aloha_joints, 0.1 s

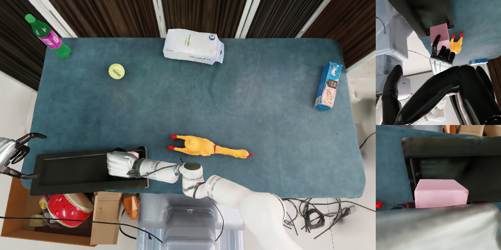R joints 95 -113 23 -49 -117 19 -3, 368 236 108, 5 11 -99, -4 99 11, 67, tips -20 83 130, -31 140 143, -31 76 88, -43 82 70, -59 83 59. L joints -27 -40 9 -66 109 72 -68, 369 449 268, -4 -76 -65, 97 -18 16, 104, tips 31 65 137, 45 159 139, 41 79 87, 54 82 72, 65 80 56. Camera 300 -8 899, 25 2 -97, -1 -100 -2
[-0.480, -0.702, 0.155, -1.157, 1.906, 1.265, -1.185, 1.00, 0.031, 0.065, 0.137, 0.045, 0.159, 0.139, 0.041, 0.079, 0.087, 0.054, 0.082, 0.072, 0.065, 0.080, 0.056, 1.651, -1.965, 0.410, -0.850, -2.045, 0.339, -0.059, 0.64, -0.020, 0.083, 0.130, -0.031, 0.140, 0.143, -0.031, 0.076, 0.088, -0.043, 0.082, 0.070, -0.059, 0.083, 0.059]

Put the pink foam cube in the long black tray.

[-0.480, -0.702, 0.155, -1.157, 1.906, 1.265, -1.185, 1.00, 0.031, 0.065, 0.137, 0.045, 0.159, 0.139, 0.041, 0.079, 0.087, 0.054, 0.082, 0.072, 0.065, 0.080, 0.056, 1.711, -2.021, 0.365, -0.783, -1.978, 0.370, -0.069, 0.22, -0.020, 0.082, 0.131, -0.031, 0.139, 0.143, -0.031, 0.076, 0.088, -0.043, 0.082, 0.070, -0.059, 0.083, 0.059]
